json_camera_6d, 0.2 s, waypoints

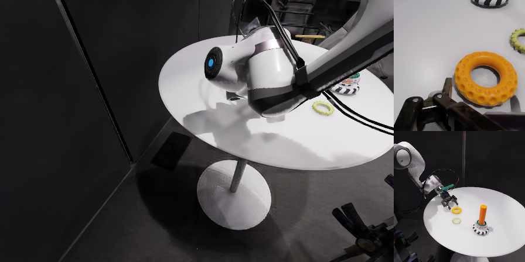R 287 -117 638, 74 8 67, 47 64 -60, 88. Camera 415, 1 -69 -73
{"arm": {"position": [0.287, -0.117, 0.638], "rotation": [0.473, -0.763, -0.440, 0.475, 0.641, -0.603], "gripper": 0.088}}

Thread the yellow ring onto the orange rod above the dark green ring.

{"arm": {"position": [0.293, -0.112, 0.648], "rotation": [0.472, -0.766, -0.437, 0.478, 0.638, -0.604], "gripper": 0.088}}
